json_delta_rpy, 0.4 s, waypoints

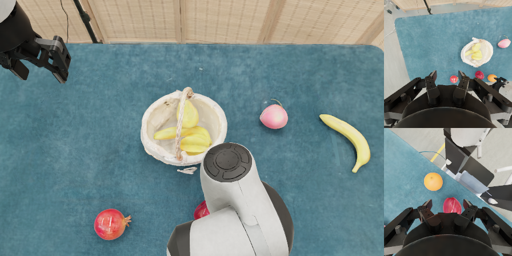R 292 -111 133, -19 -15 -97, -66 75 2, 85. L 493 254 419, 0 0 -100, -2 -100 0, 59. Camera 249 -17 846, 36 2 -93, 7 -100 1

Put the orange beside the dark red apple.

{"right": {"position": {"x": 5.9, "y": -79.8, "z": 1.1}, "rotation": {"roll": -2.9, "pitch": 2.2, "yaw": -8.9}}, "left": {"position": {"x": 0.7, "y": -1.0, "z": -0.9}, "rotation": {"roll": 0.0, "pitch": 0.0, "yaw": -0.1}}}
